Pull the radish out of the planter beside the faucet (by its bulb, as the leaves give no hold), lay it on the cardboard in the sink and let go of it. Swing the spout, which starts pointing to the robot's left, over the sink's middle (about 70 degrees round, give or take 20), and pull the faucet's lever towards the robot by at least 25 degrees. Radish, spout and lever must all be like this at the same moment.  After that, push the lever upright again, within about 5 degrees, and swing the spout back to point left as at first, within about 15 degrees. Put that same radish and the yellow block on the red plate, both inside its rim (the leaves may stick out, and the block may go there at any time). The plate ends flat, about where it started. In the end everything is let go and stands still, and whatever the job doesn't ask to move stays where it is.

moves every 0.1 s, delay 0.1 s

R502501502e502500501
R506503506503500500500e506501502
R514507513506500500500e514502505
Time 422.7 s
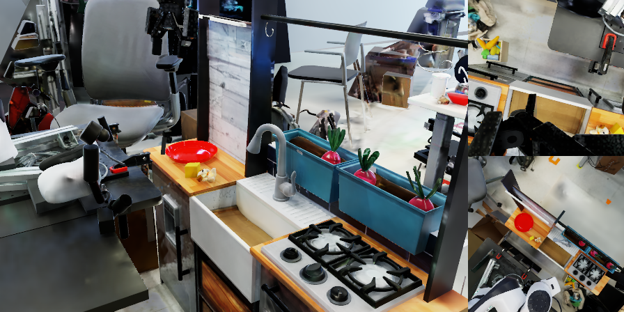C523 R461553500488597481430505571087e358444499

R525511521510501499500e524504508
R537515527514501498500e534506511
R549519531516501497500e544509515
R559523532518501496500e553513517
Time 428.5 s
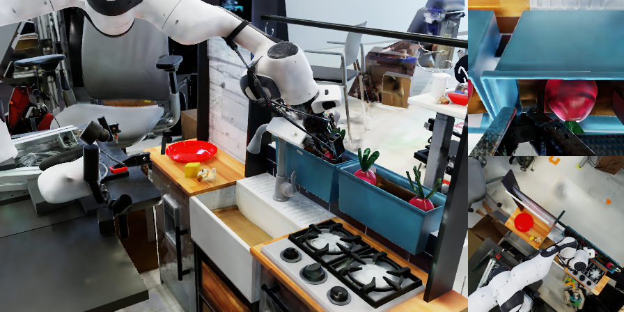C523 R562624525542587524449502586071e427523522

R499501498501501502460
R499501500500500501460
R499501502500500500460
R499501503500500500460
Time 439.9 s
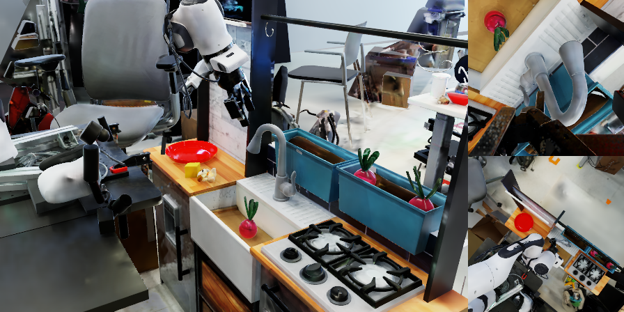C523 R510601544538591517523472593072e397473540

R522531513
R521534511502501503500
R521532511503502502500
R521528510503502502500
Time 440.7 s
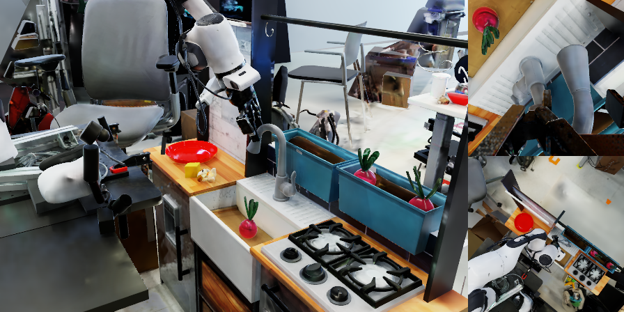C523 R516614547537592515523475594055e404485545

R505500504504494500490
R501500500504486499500
R497499492503479497500
R494496487503476496500
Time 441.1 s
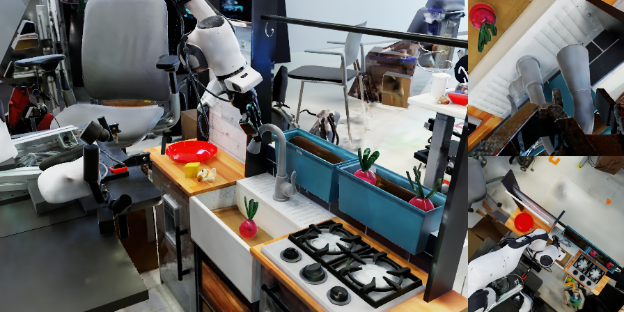C523 R516616547537591517517475595040e406486543

R493492484503474496500
R491490481503473496500
R491490480503473496500
R491490479503473496500
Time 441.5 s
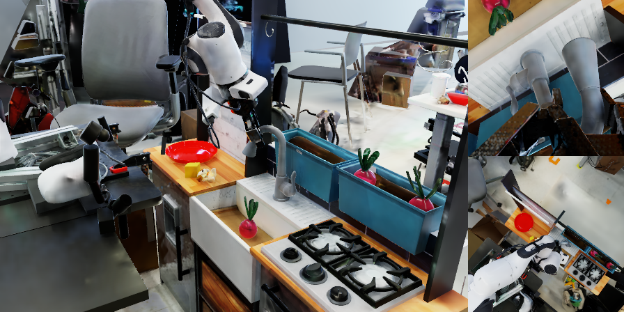C523 R516617540536590526492475596040e409484536

R492491487503480497500
R495491489502482497500
R496492493502483497500
R496493494502484497500
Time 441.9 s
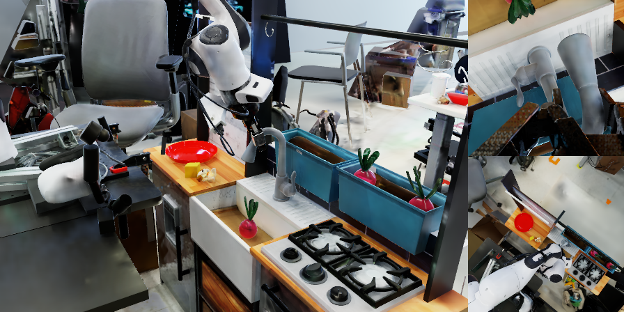C523 R516616534533588534472475593040e412482530

R497493494502487498500
R499493494502489499500
R500493495502490499500
R502493495502490499500
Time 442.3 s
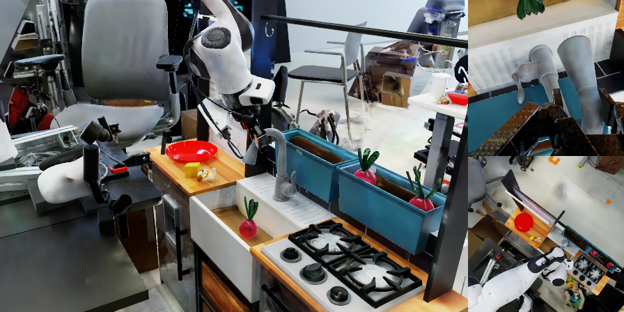C523 R516616531532587537461476589040e412482527

R502494495501489499500
R503494494501490500500
R502495496501492500500
R501496498501494501500
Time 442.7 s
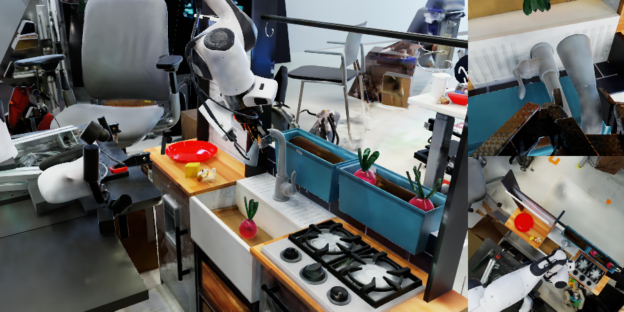C523 R516615529530586540454476586040e413482525

R500497500501496501500
R500497501500496501500
R499498501500497501500
R499498501500497501500
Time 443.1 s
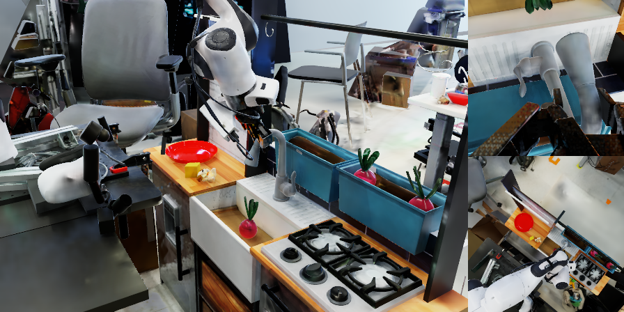C523 R517615529530586541453476585040e414482524

R499498501
R500498500
hold
hold
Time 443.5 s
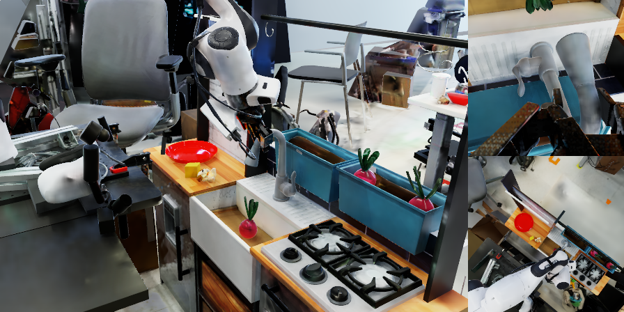C523 R517615529528587541450476584040e414482524

hold
R499499501
hold
hold
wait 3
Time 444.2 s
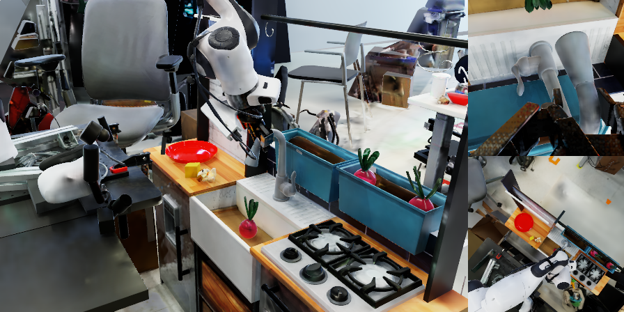C523 R517614529528586542450476583040e414482524

hold
hold
R494489498
R489478497
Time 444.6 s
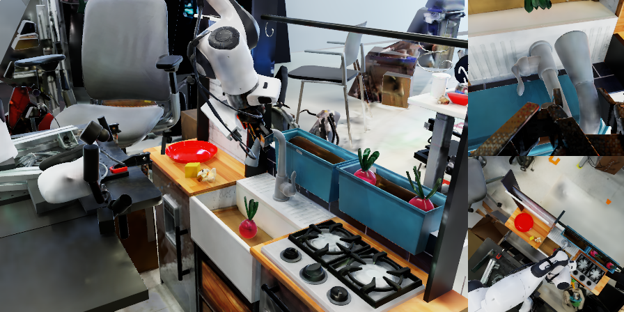C523 R517614529528586542451476584040e413481523

R484466494500500500509
R480458492501500500509
R489468480505500503506
R498482471509500506500
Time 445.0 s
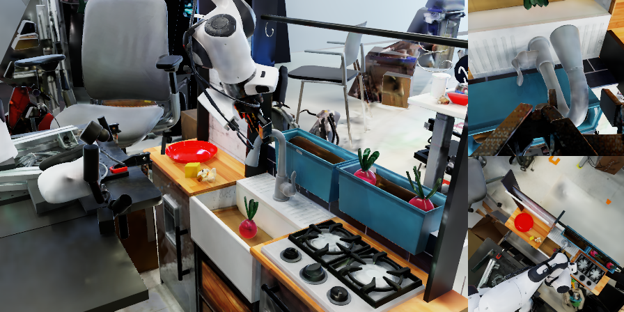C523 R515606527528586542451475583050e410476521

R503495471509500506500
R512507466510500507500
R521514466511499507500
R525517471509499507500
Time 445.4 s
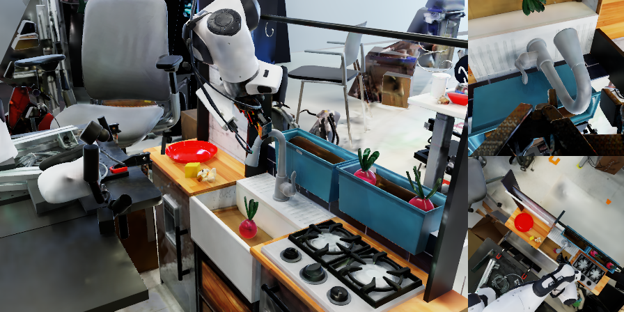C523 R514601518523582552453463580050e411475515

R532529479508499506500
R537538489506499505500
R534538498504499504500
R534543509502498503500
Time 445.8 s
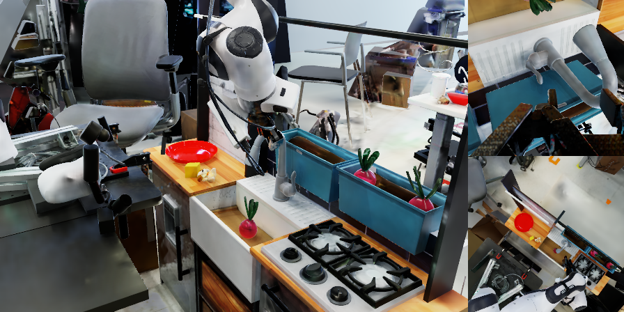C523 R520605510519578559456453576050e418483508

R534545516
R532540518
R531542520
R531543520
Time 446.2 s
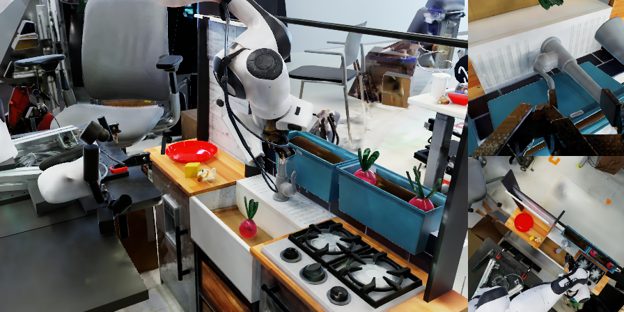C523 R526615514516578560456451575050e424495507

R527536516
R525536516
R523533516
R520529515
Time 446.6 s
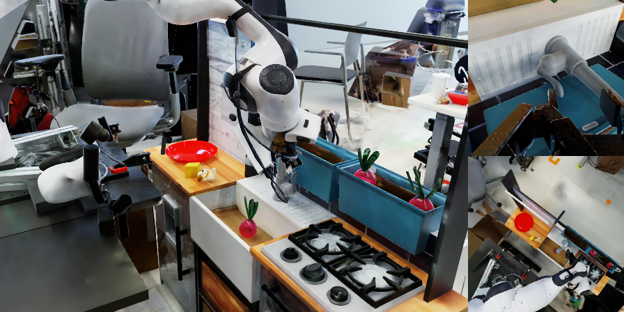C523 R531624518514578560456451575050e427504508

R518527515500502498500
R517525514500502497500
R516524513500502497500
R514522511500502497500
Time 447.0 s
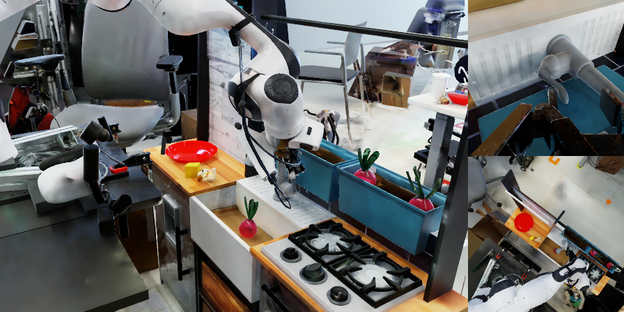C523 R533629522514578561456450575050e428510508

R513521510500502498500
R512519510
R512519510500502497500
R512519510500502497500
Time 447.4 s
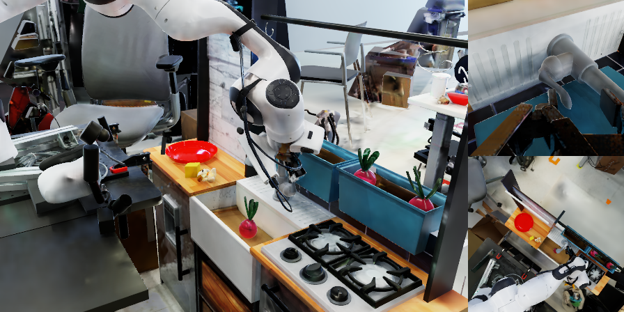C523 R534631524514578561456450574050e429513509

R511518509500501497500
R510516507
R510514505
R509512504
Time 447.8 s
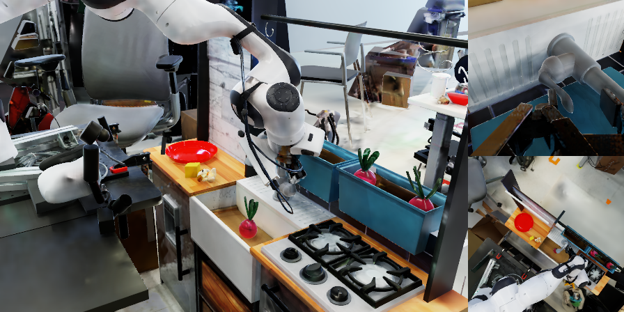C523 R535633525514578561455450574050e429515509

R509511504
R507510503
R504508503
R503505502
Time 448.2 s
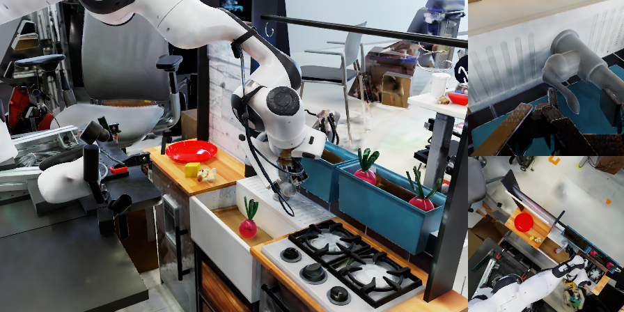C523 R536635526516577561456450575050e430518509

R501501501
hold
hold
R498499500
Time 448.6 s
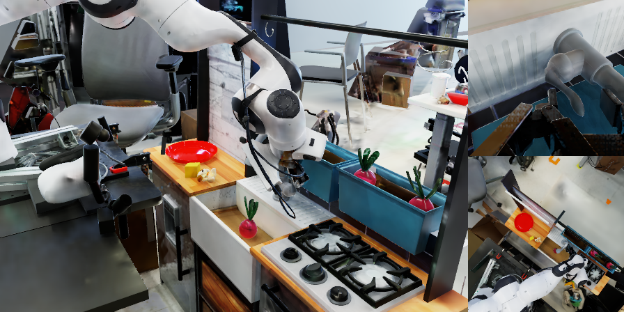C523 R537636526517577561456451575050e430520509

R498499499
R498499499
R498499499
R498499499
R498499500
R498499500
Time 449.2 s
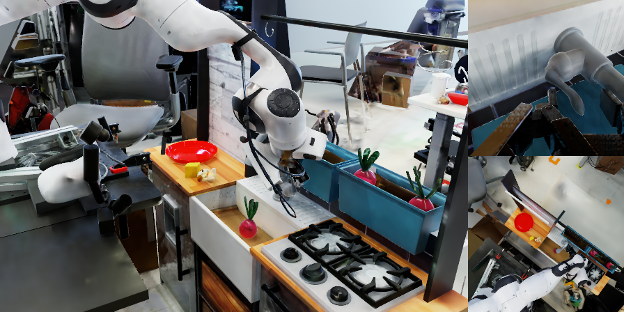C523 R537637526517578561455451575050e430520509

R498499500
R498499500
R498499500
R498499500
R498499500
R498499500
R499498500
R499498500
R499498501
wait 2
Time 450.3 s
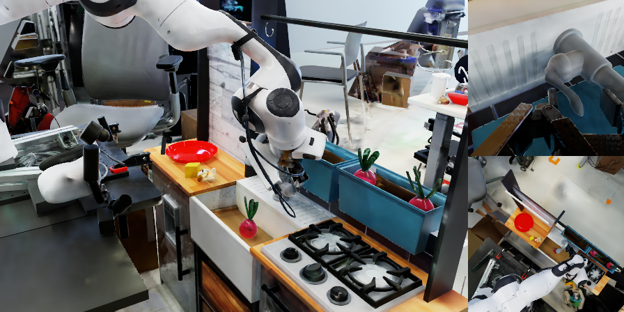C523 R537636526517578561455451575050e430519509

hold
R500501500500500500460
R500500500500500500460
R501500500500500500460
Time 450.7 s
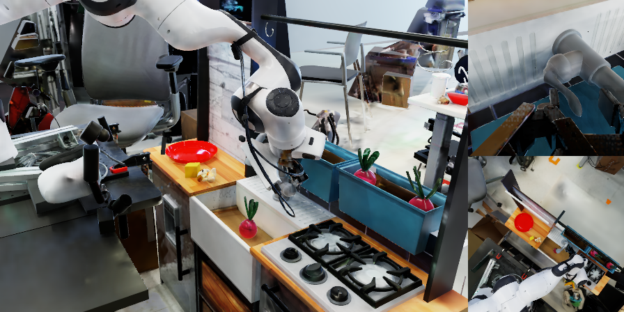C523 R537636526517578561455451575042e430519509

R501500500500500500463
R500500501500500500472
R500500505501500501481
R499500506501500501485
